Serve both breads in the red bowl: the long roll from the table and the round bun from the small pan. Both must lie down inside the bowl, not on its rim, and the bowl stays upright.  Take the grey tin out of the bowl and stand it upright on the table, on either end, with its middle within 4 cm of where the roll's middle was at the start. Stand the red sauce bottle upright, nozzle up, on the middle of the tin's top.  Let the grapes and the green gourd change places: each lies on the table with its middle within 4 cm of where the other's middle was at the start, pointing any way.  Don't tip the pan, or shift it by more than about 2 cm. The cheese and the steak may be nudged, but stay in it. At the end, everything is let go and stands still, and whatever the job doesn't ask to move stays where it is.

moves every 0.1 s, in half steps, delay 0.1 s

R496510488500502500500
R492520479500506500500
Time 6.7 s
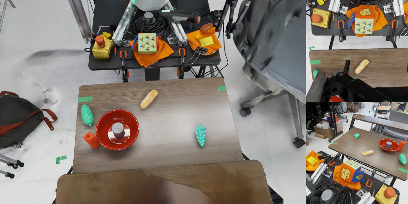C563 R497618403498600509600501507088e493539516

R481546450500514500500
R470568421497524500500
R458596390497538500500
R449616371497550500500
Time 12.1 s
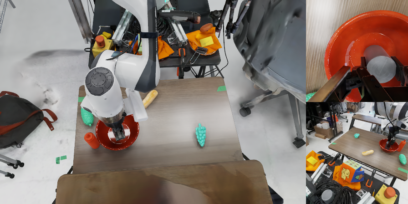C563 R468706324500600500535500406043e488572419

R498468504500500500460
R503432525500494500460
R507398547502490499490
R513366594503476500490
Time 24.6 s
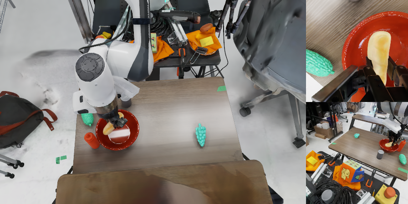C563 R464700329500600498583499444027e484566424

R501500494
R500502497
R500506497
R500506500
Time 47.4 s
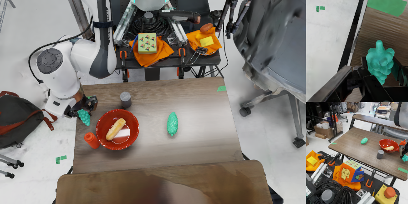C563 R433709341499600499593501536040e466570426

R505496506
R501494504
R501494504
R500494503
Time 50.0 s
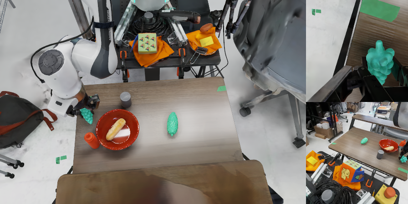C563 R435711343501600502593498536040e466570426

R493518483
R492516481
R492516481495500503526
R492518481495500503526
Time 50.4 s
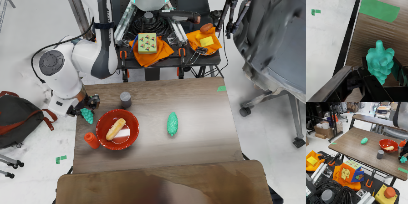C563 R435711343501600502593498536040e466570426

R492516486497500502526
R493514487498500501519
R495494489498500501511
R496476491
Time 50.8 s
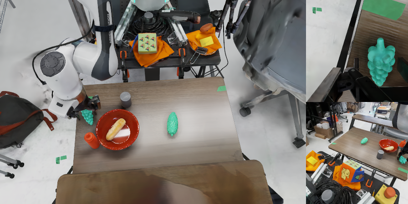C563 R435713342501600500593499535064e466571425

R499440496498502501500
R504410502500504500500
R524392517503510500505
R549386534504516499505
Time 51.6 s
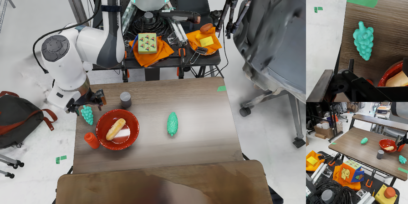C563 R441698340499600497596502527077e472562431

R650492596504536499510
R630496589502532499500
R592492574500524500500
R560490560500518500500
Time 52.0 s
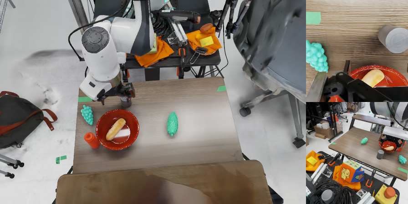C563 R467698350500600500599500510088e482554435

R531486547500512500500
R513486535500508500500
R505484528500506500500
R505486524
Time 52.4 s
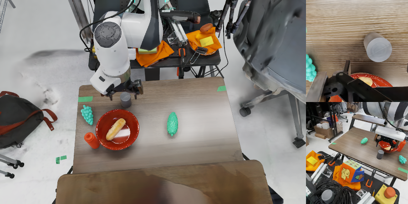C563 R472699354500600500600500506088e485552437

R506486523
R508486521
R507488520
R507490513
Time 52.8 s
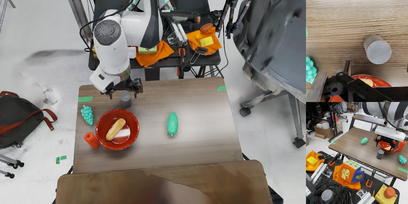C563 R472698355500600500600500505088e485552438

R503494508
hold
hold
R499504498
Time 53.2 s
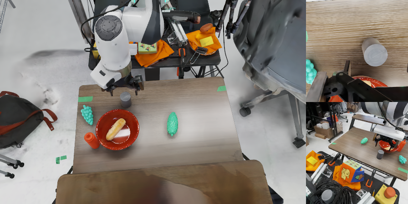C563 R473696357500600500600500504088e485550440

R499504496
R499504496
R499504496
R499504496
R499504496
R499504496
R499504496
R499504496
R499504496
R499502496
R499500496
hold
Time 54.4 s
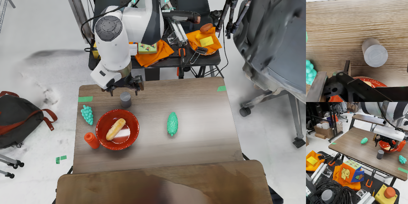C563 R473697357500600500600500504088e485550439

hold
hold
hold
hold
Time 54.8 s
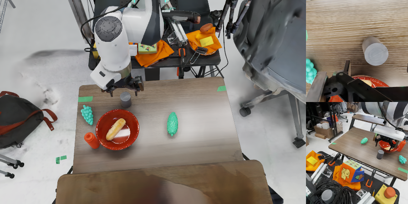C563 R473697357500600499600500504088e485551439

hold
R501512504
R500522507
R500540507
R500554507
R501552504500500500494
R500546503500500500494
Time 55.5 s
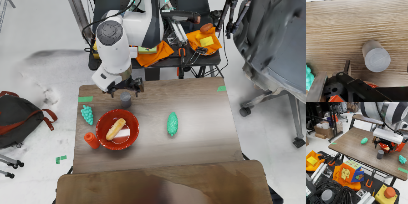C563 R473702358500600500600500504087e485552437

R499532498498500501489
R498522494498500501493
R500512493498500501488
R501504494498500501493
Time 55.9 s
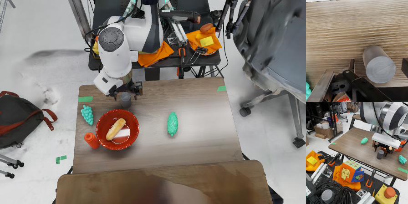C563 R473707359500600501600499504075e484555433

R499502496498500501489
R500500497498500501494
R499500498498500501489
R499500498498500501494
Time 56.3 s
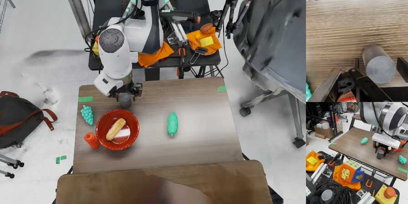C563 R473708358500600501600500504062e484556433

R499502498498500501460
R500502500498500501460
R500502500500500500460
R500500503500500500460
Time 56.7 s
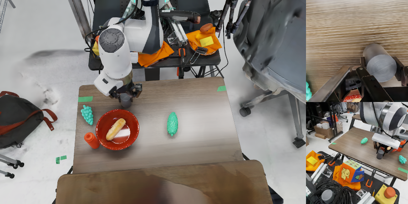C563 R473708358500600500600500504044e484556433

R511488505500500500460
R519476506500500500460
R547458511500500500460
R572440515
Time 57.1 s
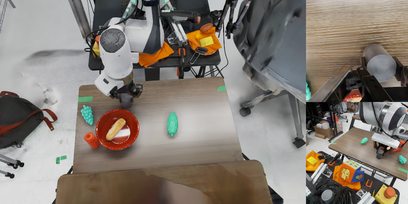C563 R474707357500600500600500503043e485556433

R598452523501502502490
R613472534
R598490538
R576500537504502499490
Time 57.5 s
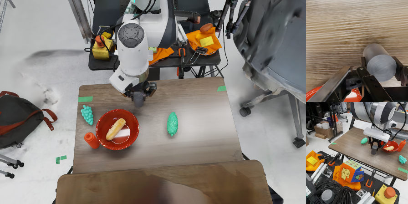C563 R488704357500600498600500502043e490553435

R539498526
R511492519
R498490511
R495488511
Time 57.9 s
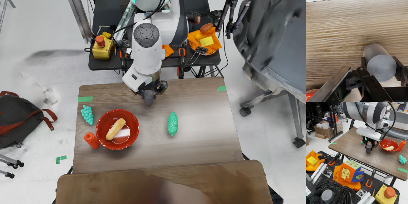C563 R496705360500600500600500502043e494553435

R495488511
R495488511
R497488510
R499490508
R502492506
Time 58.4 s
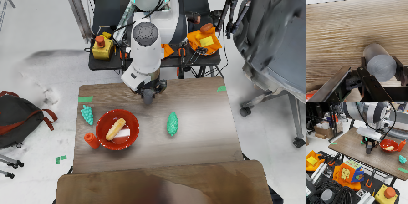C563 R495704360500600500600500501043e494552436

R502496503
hold
hold
hold
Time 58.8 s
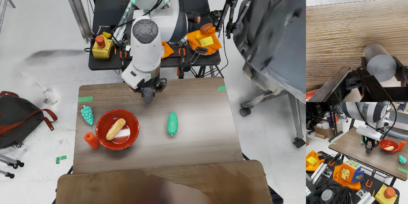C563 R495703361500600500600500501043e493551437

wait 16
R500510497
R500520497
R500526497
R500526497
R499518496
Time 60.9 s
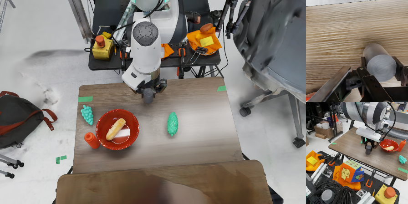C563 R495706361500600500600500502043e493553436

R499510496
R499504496
hold
R499500498498500501523
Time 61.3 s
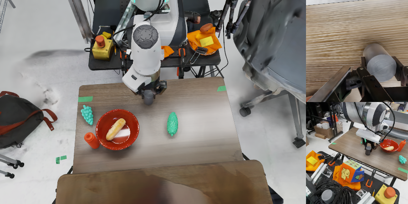C563 R495708361500600500600500502043e493554434

R499500498498500501523
R498500501500500500523
R498500501500502500517
R498490494500502500508
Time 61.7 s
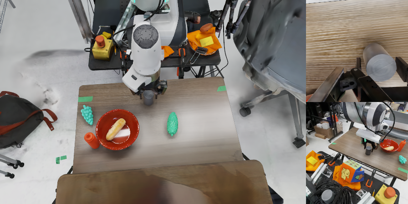C563 R495707361500600500600500502061e493554434

R498480487
R502458464
R505436449
R521434430503504500508
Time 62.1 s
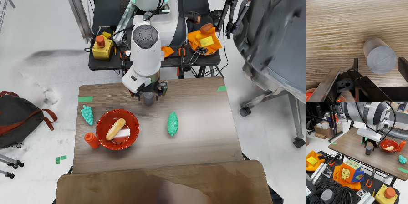C563 R495705357500600498600500502065e493554434

R542438418506506501508
R576468406507510500515
R601498398507512500509
R612524412507510500513
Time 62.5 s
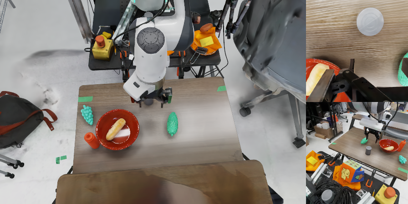C563 R498697346499600497600500499075e495554434

R612538430507510500505
R587536457507506500500
R566526475507504500500
R536512489507504500500
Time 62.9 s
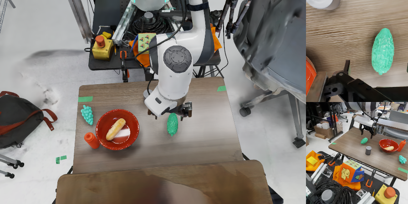C563 R515700334500600497600500494088e501562427

R516500496507502500500
R507494503507502500500
R505492504507502500500
R505494506507500500500
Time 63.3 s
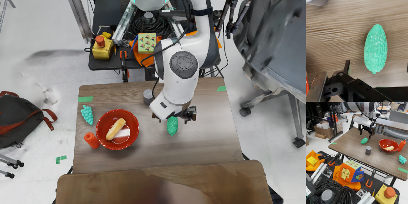C563 R518702332500600497600500493088e503565424

R506494508507500500500
R505496506
R506498505
R507498503
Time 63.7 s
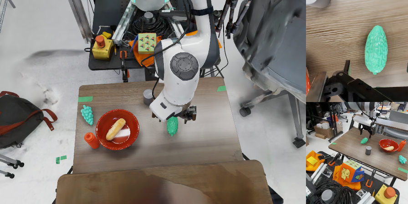C563 R518702332499600500600501493088e503565424

R507500503
R506500501
R506500501
hold
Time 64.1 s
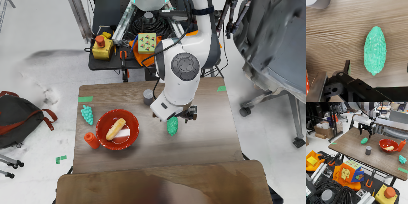C563 R519702333499600501600501493088e503565424

hold
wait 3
R498512501
R498524501
R498544501
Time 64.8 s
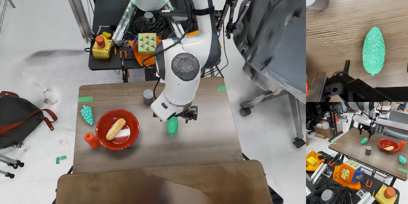C563 R519702333500600501600500493088e503565424

R499558498
R500558493494498499493
R499552488494498499493
R498538487494498499489
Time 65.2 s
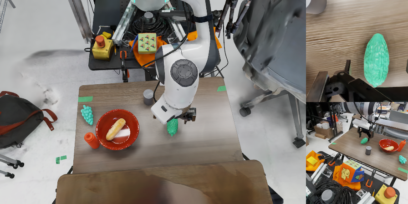C563 R519709335500600503600501493084e503568422

R500526486493500500494
R498514484493500500488
R498508487493500500493
R498504487493500500488
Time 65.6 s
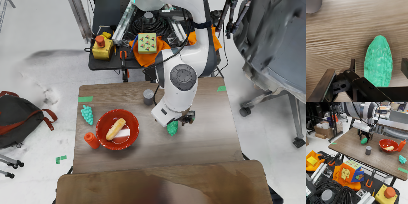C563 R519713335500600503600500493070e504571420

R496502488493500500494
R496502488493500500488
R497504490493500500493
R497504492496500501460
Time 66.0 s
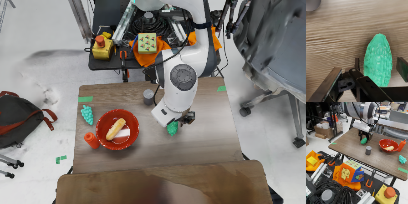C563 R519713334500600502600500493059e504571420

R496504498497500500460
R497502500498500501460
R498500501500500500460
R507490500500500500460
